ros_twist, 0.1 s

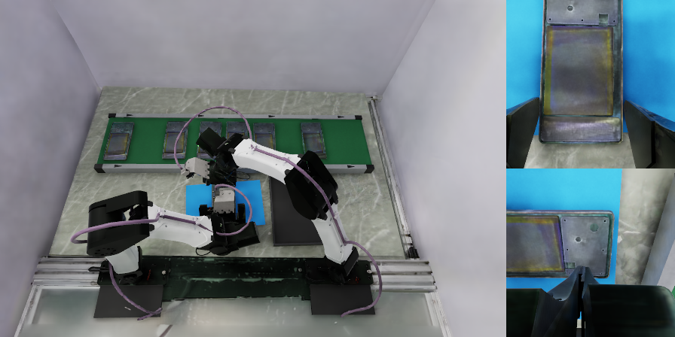R 272 45 44, -1 30 -95, 100 5 0, 1. L 168 47 24, 80 5 -59, 5 -100 -1, 80. Camera -181 -15 962, 49 -3 -87, -1 -100 3

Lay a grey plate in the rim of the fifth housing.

right_twist: {linear: {x: 0.000, y: 0.000, z: 0.000}, angular: {x: 0.00, y: 0.00, z: 0.00}}
right_gripper: {position: 0.000}
left_twist: {linear: {x: 0.000, y: 0.000, z: 0.000}, angular: {x: 0.00, y: 0.00, z: 0.00}}
left_gripper: {position: 0.062}
